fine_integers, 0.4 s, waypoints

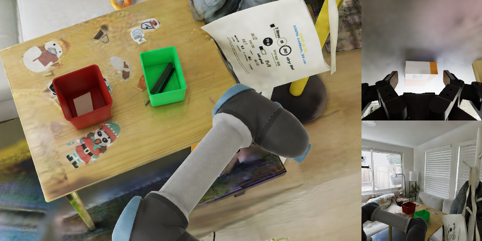R 522 -224 27, 2 76 -65, -100 5 3, 75. Camera -111 68 1744, 40 -10 -91, -25 -97 0
52197,-22389,2710,-16505,17669,7952,7478

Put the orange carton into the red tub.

52300,-21998,2343,-16520,17670,7917,3489
